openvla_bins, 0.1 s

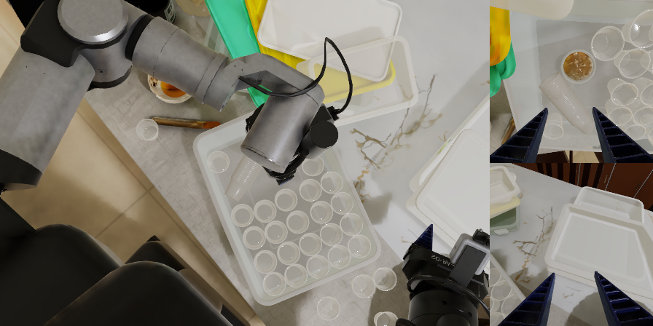R 336 120 779, 36 -60 71, 91 38 -15, 55. L 41 -14 889, 1 13 99, 45 88 -12, 62. Camera 965, 0 -15 -99

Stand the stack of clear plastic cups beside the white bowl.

128 128 128 128 128 128 137 124 128 130 128 126 109 151
